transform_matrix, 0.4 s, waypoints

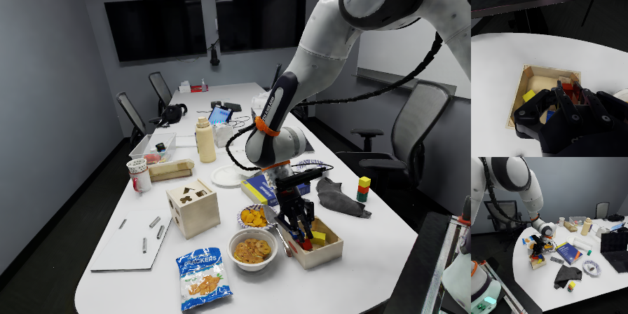R 374 28 77, -62 21 -76, 33 95 0, 28. Camera 91 546 618, 66 -62 -42, -71 -70 -9
matrix: -0.717 0.326 -0.617 0.374 0.247 0.945 0.213 0.028 0.652 0.000 -0.758 0.077; gripper: 0.028

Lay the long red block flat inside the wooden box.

matrix: -0.868 -0.067 -0.491 0.362 -0.104 0.993 0.048 0.028 0.485 0.093 -0.870 0.216; gripper: 0.000
